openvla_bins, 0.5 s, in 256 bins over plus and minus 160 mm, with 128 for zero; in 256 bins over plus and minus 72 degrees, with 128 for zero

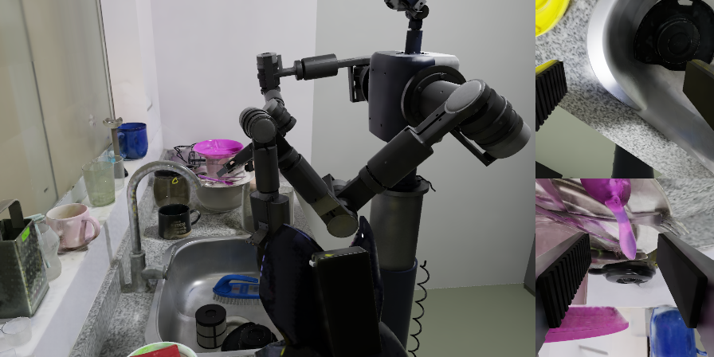R -156 -24 1534, -66 43 62, -54 29 -79, 45. L 19 215 939, 8 93 36, -73 -19 65, 74. Camera 839, 0 -94 -34

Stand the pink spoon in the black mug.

121 129 132 128 128 128 84 128 128 128 128 128 128 254
